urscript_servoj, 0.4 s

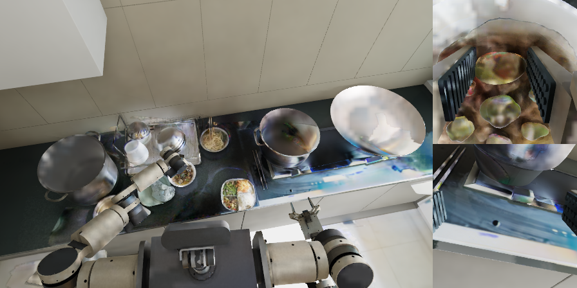R joints 47 -94 79 118 -54 -9 -152, 294 -445 125, 94 2 -34, 12 -95 28, 76. L joints -144 -117 147 -30 -27 70 -34, 553 104 42, 22 -13 -97, -31 -95 6, 36. Camera -105 -50 1325, 53 -2 -85, -8 -100 -2
servoj([0.8276, -1.6332, 1.3852, 2.0664, -0.9425, -0.1540, -2.6508]) # right
rq_move(0) # right
servoj([-2.5131, -2.0396, 2.5629, -0.5309, -0.4765, 1.2141, -0.5962]) # left
rq_move(134) # left

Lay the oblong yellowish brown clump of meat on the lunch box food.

servoj([-2.5080, -2.0287, 2.5663, -0.5493, -0.4779, 1.2200, -0.5985]) # left
rq_move(157) # left
